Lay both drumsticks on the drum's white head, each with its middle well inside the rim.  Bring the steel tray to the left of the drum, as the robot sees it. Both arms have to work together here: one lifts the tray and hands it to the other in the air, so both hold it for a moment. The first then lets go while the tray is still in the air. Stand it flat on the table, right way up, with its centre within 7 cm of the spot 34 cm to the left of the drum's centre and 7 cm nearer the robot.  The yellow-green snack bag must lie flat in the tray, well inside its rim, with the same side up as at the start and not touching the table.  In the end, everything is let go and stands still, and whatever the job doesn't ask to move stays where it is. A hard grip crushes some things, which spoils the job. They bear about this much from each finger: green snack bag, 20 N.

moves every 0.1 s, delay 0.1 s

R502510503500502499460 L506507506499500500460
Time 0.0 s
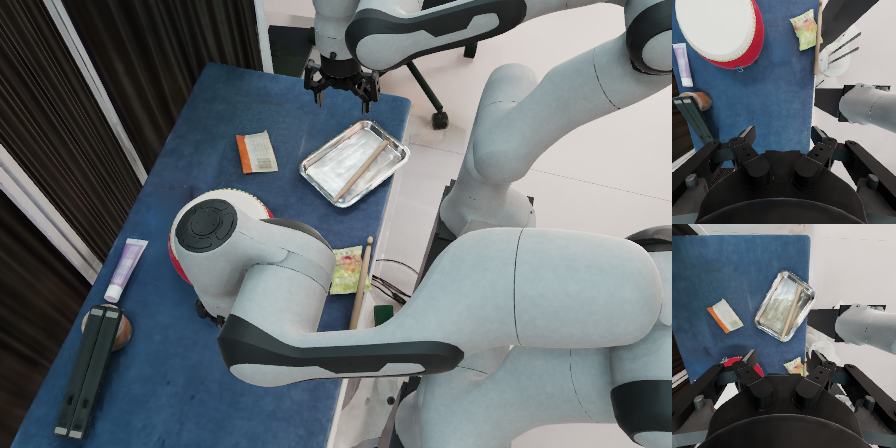C560 R500718439503600497596496473085e612630410 L464716320502600499597498475085e577630290

R504520505500504498460 L512514512499500500460
R509540510500507496460 L525529524498499499460
R512558515499511495466 L536542535497499499466
R515571518499513494477 L544551543497498499475
R516576520499514493486 L548555545497498499485
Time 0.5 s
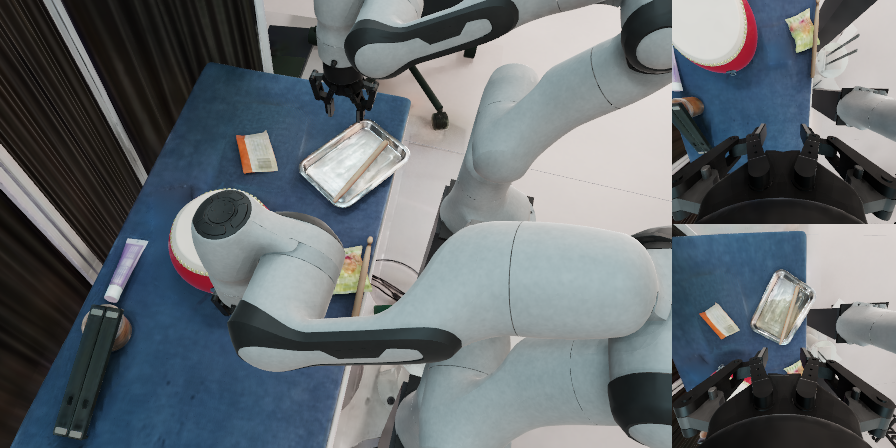C560 R502726441505600496594494468047e608629410 L469722326504600496597495475048e577630291

R516577520499514492500 L548555544497498500495
R516576520500514492500 L547554543497497500500
R515575520500514492500 L546554542497497499500
R515574520500513492500 L546555543497497499500
R513563518500511493500 L545556543497497498500
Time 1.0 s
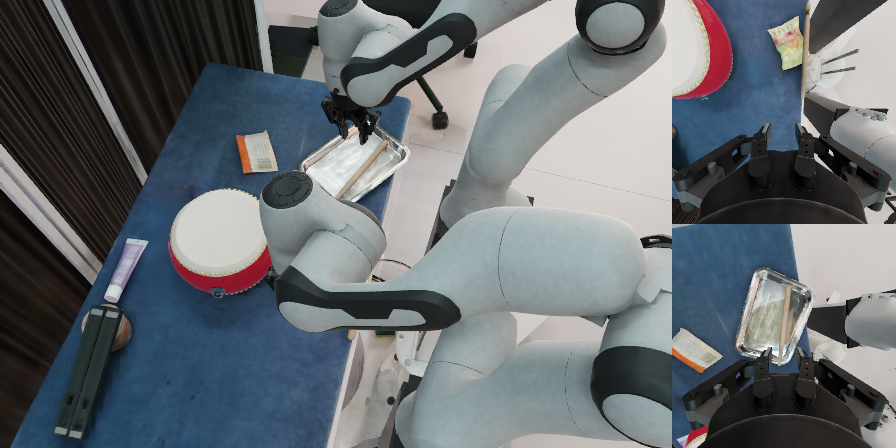C560 R507752447511599493587487453038e593624414 L486741343505599491597493476038e576629291

R511552515500509494500 L546557544497497498500
R507534511500506495500 L545556544496497497500
R504520507501504497500 L545556544496497497500
R501510506501502498500 L538547537497498496500
R500504505 L532539532498498496500
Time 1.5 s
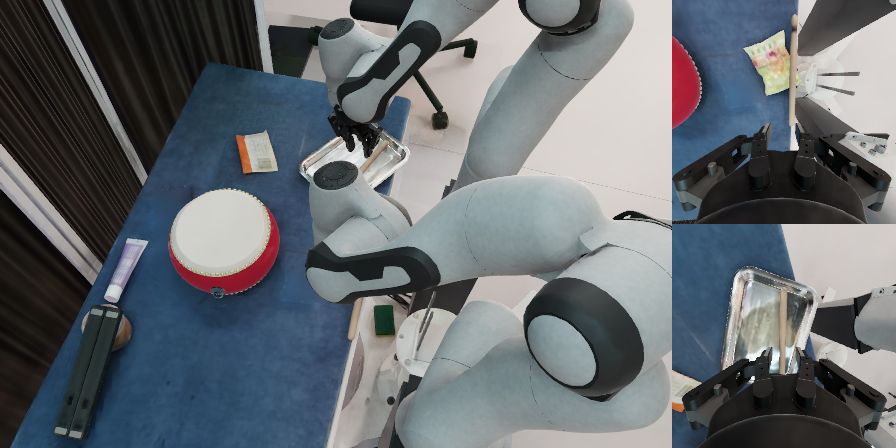C560 R511766450516598490582481446038e577622421 L502759357504599486597493477038e565625298

R500503505 L520525522500497496500
R500503505 L511514515500497497500
R501503504 L505507508501498498500
R500503503 L503503506
R500503502 L502502504
